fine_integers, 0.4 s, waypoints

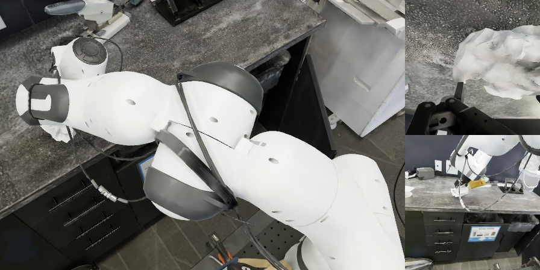R 736 268 108, 48 25 -84, -51 86 -3, 88. Camera 6 334 942, 42 -32 -85, -61 -79 0
73600,26838,10786,-6886,24882,1647,8800

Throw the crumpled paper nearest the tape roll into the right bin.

72386,23534,14020,-11606,23993,2402,8770
